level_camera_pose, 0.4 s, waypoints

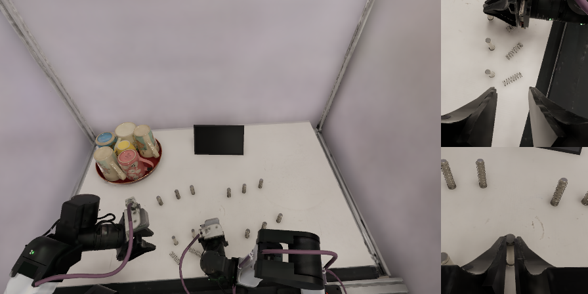R -56 783 337, -18 6 98, 98 -7 18, 10. L -209 637 229, 79 55 27, 33 -1 -94, 36. Camera 859, -2 75 66, 100 3 0
R486696334482506598598493518010 L448659307579555527533499406036

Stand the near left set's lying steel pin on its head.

R486696334486504599599498514000
